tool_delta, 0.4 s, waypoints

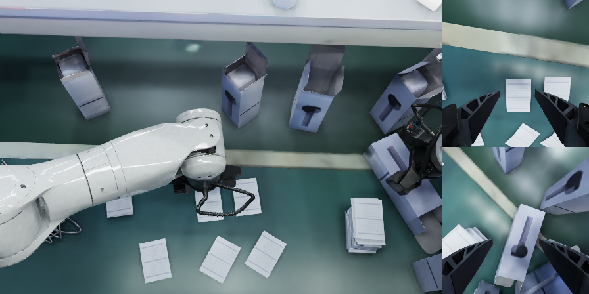R 383 852 294, -9 97 21, 73 -8 68, 84. L -33 927 274, 0 100 1, 99 0 13, 75. Camera 969, 0 93 37, 100 0 0

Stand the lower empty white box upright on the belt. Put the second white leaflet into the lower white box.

R486507514500499521501 L500500500500500500501
